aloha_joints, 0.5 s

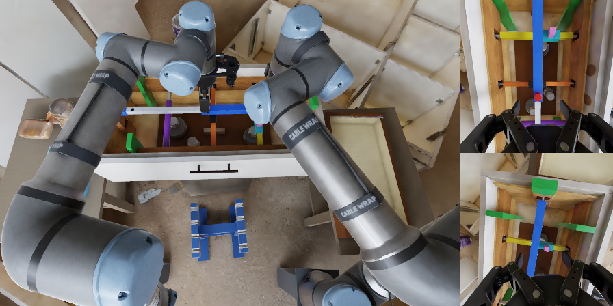R joints -57 -105 -75 -87 89 107, 595 -129 827, 6 1 -100, -96 -26 -6, 88. L joints -102 -110 -70 -90 90 74, 598 86 808, 0 0 -100, -100 -7 0, 88. Camera 148 6 1476, 37 -1 -93, 4 -100 2
[-1.773, -1.923, -1.214, -1.579, 1.575, 1.295, 1.00, -0.996, -1.828, -1.309, -1.515, 1.549, 1.870, 1.00]

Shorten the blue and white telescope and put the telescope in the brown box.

[-1.773, -1.923, -1.214, -1.579, 1.575, 1.295, 1.00, -0.959, -1.961, -1.209, -1.544, 1.573, 2.105, 1.00]
